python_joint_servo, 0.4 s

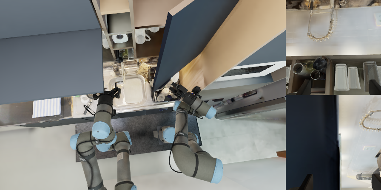R joints -111 -73 -141 35 158 92, 320 -266 659, 71 71 0, -1 0 -100, 88. L joints -85 -42 -116 -50 82 184, 339 121 761, 87 -5 -48, 5 100 0, 87. Camera 43 -47 1572, 25 -3 -97, -12 -99 0
right.servo_j([-1.946, -1.267, -2.455, 0.614, 2.755, 1.604])
right.gripper.move(0.088)
left.servo_j([-1.484, -0.729, -2.024, -0.877, 1.432, 3.208])
left.gripper.move(0.087)

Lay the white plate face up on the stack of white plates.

right.servo_j([-1.897, -1.045, -2.235, 0.623, 2.670, 1.595])
right.gripper.move(0.087)
left.gripper.move(0.088)
